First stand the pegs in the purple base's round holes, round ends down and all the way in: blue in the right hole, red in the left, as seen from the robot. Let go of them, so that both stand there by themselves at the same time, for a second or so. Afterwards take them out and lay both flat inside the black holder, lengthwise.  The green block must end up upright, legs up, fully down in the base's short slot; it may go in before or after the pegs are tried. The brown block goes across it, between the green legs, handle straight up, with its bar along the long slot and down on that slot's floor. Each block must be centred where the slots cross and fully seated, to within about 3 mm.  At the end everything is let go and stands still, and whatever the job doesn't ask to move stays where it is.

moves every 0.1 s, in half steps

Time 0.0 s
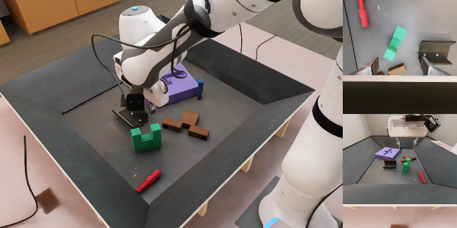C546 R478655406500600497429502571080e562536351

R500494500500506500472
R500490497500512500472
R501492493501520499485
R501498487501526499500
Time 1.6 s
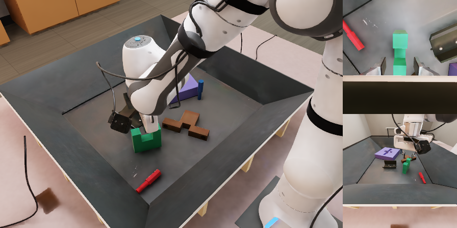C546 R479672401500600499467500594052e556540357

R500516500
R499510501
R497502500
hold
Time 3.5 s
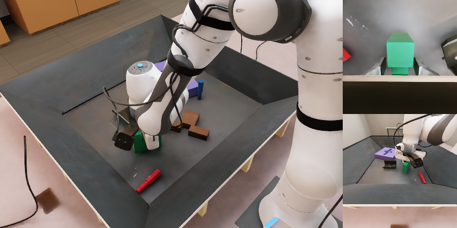C546 R479692401500600500468500595052e545548366

R499502501500502500460
R497502500500502500460
R497502500500500500462
R499502499500500500471
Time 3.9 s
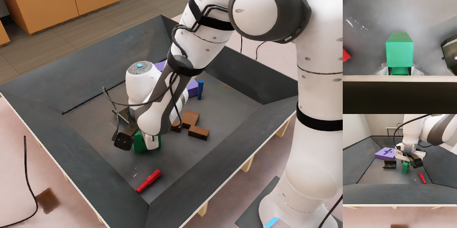C546 R479692401500600500468500595030e545548366

R500502500500500500471
R500502500500500500471
R501484501500502500490
R501468501500506500490
R503450514500518500490
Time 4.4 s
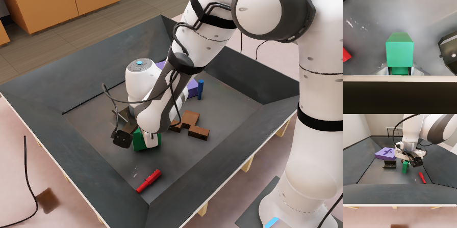C546 R479688402500600500472500596030e546547365

R506444523500528500490
R511454544499532499490
R511462558499534499490
R505476541499522499490
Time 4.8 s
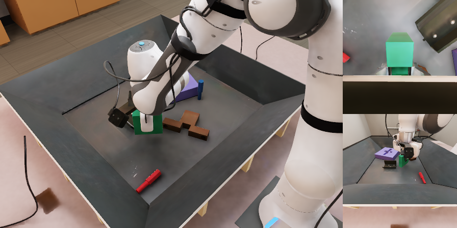C546 R481680412500600500495500600030e550544363

R506480539500518500490
R508482547500524500490
R511480555500522500490
R508484555499522499490
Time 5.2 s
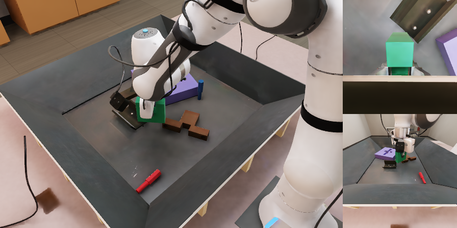C546 R483677422500600500511499599030e551545365

R505488552499526501490
R507488559499522501490
R510488562499522501490
R508490561499524499490
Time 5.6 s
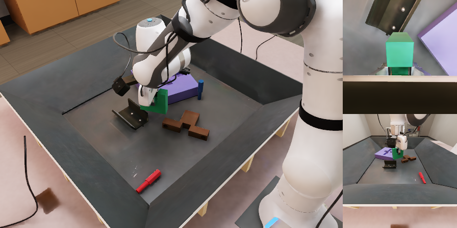C546 R485675434500600500529500596030e551547369

R507492559499524499490
R508492563499524499490
R508494563499524501490
R508494561499522501490
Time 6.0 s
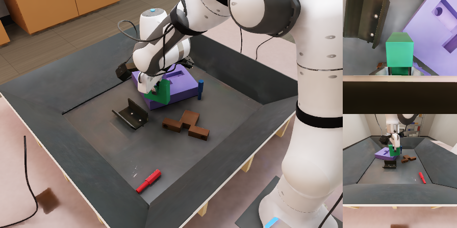C546 R487674448500600500546500589030e549550374

R507496562499524501490
R506496564500526500490
R505496561499522499490
R508498561497524500490
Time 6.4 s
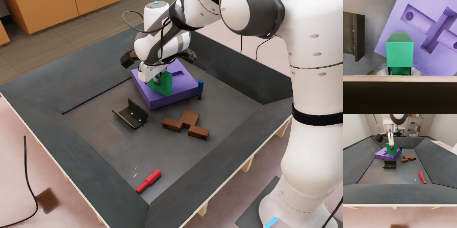C546 R489674461501600500561499579030e547555379

R508498563499528501490
R505498555499522501490
R505500549499522501490
R502500547499524501490
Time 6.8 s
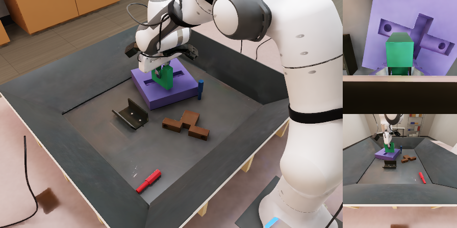C546 R491675473500600500574500567030e546560384

R505500544500520500490
R502498527499512499490
R499498518499512501490
R499498518499514501490
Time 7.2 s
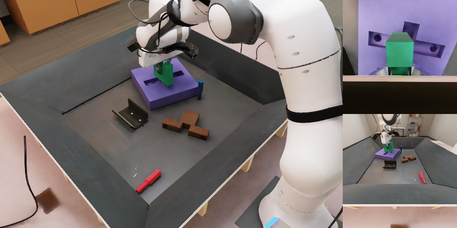C546 R492676479500600500581499558030e544564387

R502502521499514501490
R500500517499512501490
R499498513499510501490
R500496511500508500490
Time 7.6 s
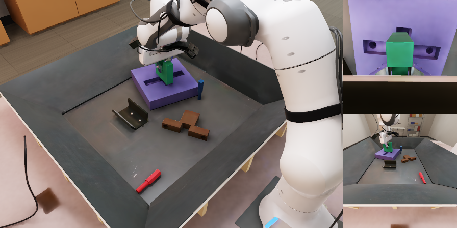C546 R493677483500600500586499551030e544566389

R500500511500512500490
R499504510499518501490
R499502507499514501490
R497498503
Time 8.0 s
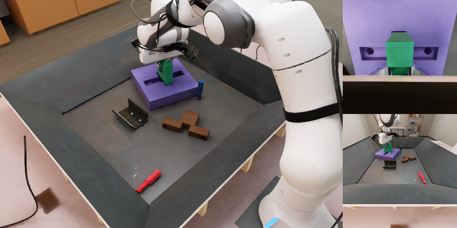C546 R493678485500600500590499543030e543568390

R497494500
R497494497
R500494497
R500494497
R500494497
R499496499
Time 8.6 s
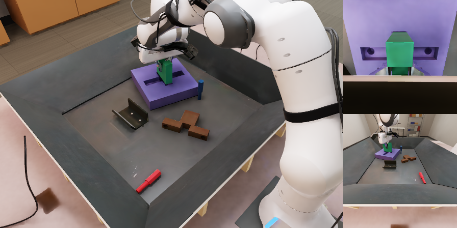C546 R493677485500600500591500542030e543568390

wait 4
R500506500
R500512500
R500512500
R499514501
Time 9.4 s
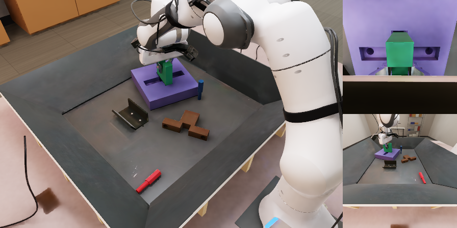C546 R493679484500600500591500543030e543569391

R499514501
R499514501
R497514503
R497512503
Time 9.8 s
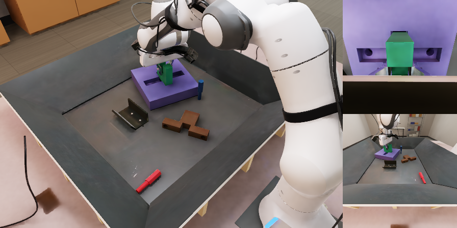C546 R493682484500600500591500543030e542570391

R497512503
R497514503
R497514503
R497512503
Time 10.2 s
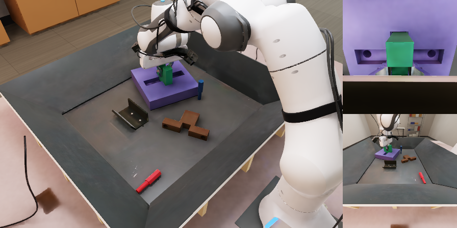C546 R493684484500600500591500543030e542571392

R497514503
R497514503
R497514503
R497514503
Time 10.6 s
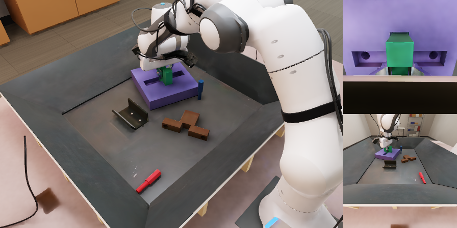C546 R493687484500600500591500543030e541572392

R497514503
R497512503
R497512503
R497514503
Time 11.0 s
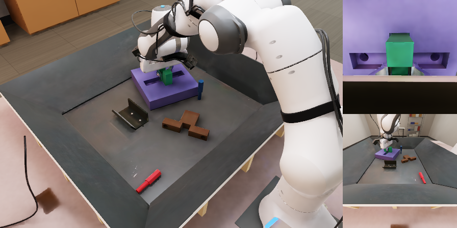C546 R493689484500600500591500543030e541573393

R497514503
R497508503
R499504501
R499504501
R499504501
R499504501
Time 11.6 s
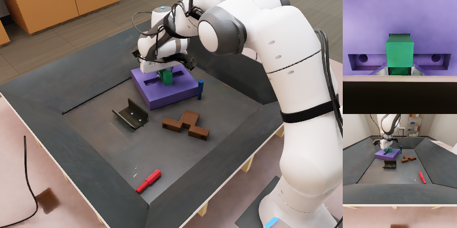C546 R493690484500600500591500543030e541574393

R499504501
R499504501
R499504501
R499504501500498500516
R499504501500498500516
R499504501500500500513
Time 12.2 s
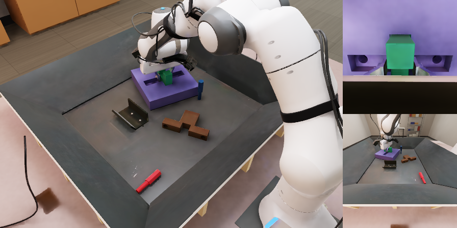C546 R493691485500600500590500543044e541575394

hold
R500494500
R503496497
hold
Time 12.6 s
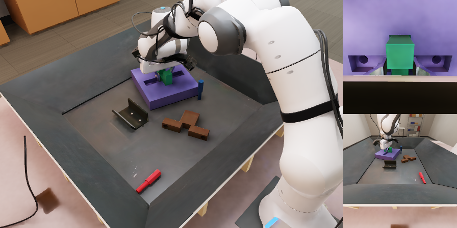C546 R493690485500600500590500543044e541574394

R501484499
R500468500
R501444499
R503434497
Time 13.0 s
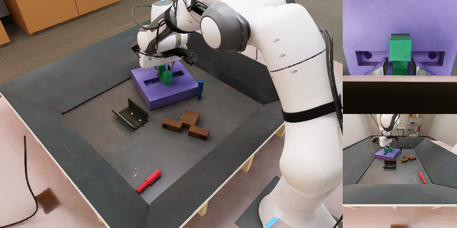C546 R492682485500600500590500543044e542570392

R506430497
R504432496501498499500
R531456482501486499500
R555478469500476500500
